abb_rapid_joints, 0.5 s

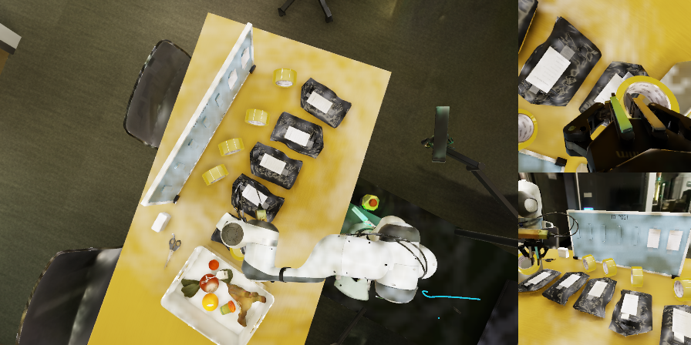R joints 10 2 10 -114 6 112 -16, 498 208 158, -13 10 -99, -54 83 16, 22. Camera 529 31 1432, 3 -6 -100, -89 -46 0
MoveAbsJ [10.0,2.3,9.9,-114.3,6.1,111.9,-16.2], vmax, fine, tool0;
g_MoveTo 22.3;

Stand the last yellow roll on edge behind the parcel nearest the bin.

MoveAbsJ [7.5,5.0,8.3,-113.1,12.9,126.0,-32.5], vmax, fine, tool0;
g_MoveTo 0.5;
